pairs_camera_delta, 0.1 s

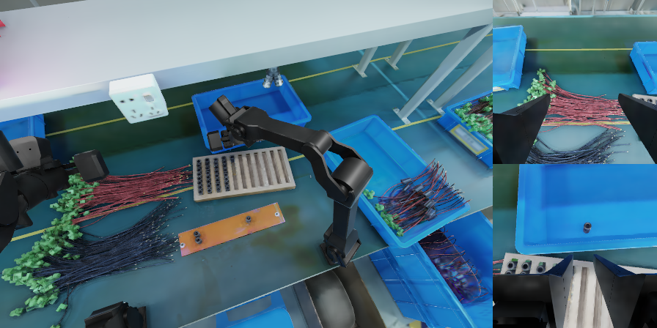R -39 -88 744, -14 0 99, 96 -23 14, 25. L -407 3 497, -22 -29 93, 96 -26 14, 86. Camera 715, 0 -49 -87

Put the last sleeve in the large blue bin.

R: position x=-14 y=+52 z=+28 rotation rx=-10.5 ry=+5.6 rz=+3.7 grip=+1 | L: position x=+0 y=+0 z=+0 rotation rx=+0.1 ry=+0.0 rz=+0.1
